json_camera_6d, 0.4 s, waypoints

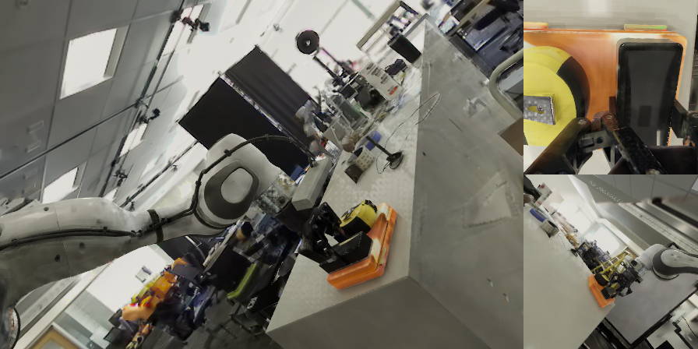R 172 164 682, 75 65 10, -41 58 -70, 49. Camera 345, -75 -65 -7
{"arm": {"position": [0.172, 0.164, 0.682], "rotation": [0.516, -0.486, -0.705, -0.409, 0.583, -0.702], "gripper": 0.049}}

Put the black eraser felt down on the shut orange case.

{"arm": {"position": [0.173, 0.167, 0.681], "rotation": [0.514, -0.488, -0.705, -0.415, 0.577, -0.703], "gripper": 0.060}}
